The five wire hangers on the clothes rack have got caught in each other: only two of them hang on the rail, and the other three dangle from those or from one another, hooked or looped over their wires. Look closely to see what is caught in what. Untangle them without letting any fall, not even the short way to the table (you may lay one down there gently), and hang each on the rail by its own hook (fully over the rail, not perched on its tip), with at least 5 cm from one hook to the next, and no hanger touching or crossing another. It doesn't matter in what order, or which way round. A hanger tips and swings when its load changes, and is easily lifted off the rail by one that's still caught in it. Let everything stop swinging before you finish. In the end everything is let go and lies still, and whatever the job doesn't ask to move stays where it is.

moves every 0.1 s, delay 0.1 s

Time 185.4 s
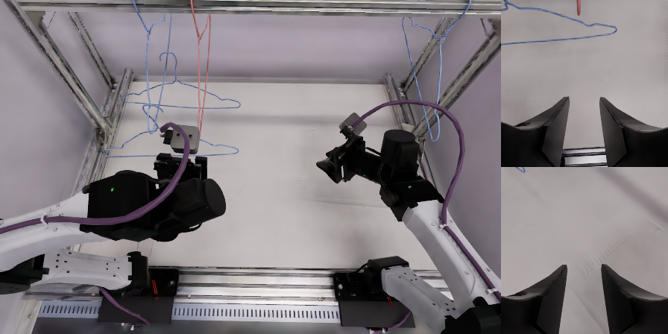C560 R543666347432538563569503572040 L468640320507550586600502491035

R455500514505480503500
R455496514506480503500
R453491515507479504500
R452490516508478504500
R457490514507480504500
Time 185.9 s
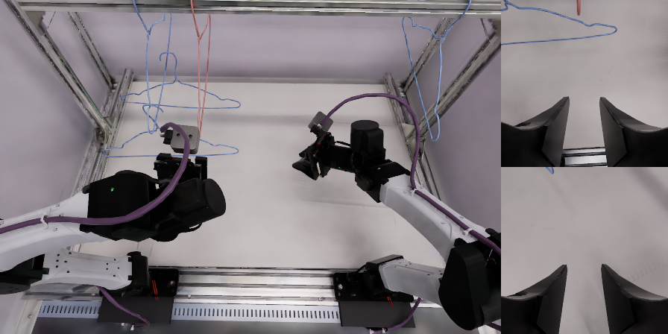C560 R527673351420539545552507585040 L468640320507550586600502491035

R457493513506479504500
R456495511506479504500
R455495511505478504500
R454497509505478504500
R459497507504479504500
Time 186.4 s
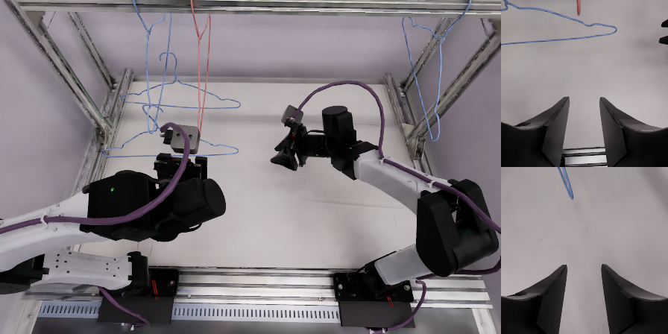C560 R511676357412538527532506595040 L468640320507550586600502491035

R464497505503481504500
R470497503502484503500
R477497499501486503500
R481498497500488502500
R484498496500489502500
